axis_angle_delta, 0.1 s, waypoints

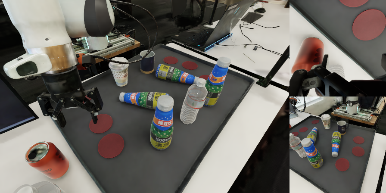R 644 -351 137, 25 -12 -96, 56 83 4, 88. Camera 943 -350 477, -55 44 -71, 64 77 -1

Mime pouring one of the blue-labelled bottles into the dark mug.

position: -0.5 4.2 1.1; rotation: 0.16 -0.15 0.98 14.4; gripper: 8.8
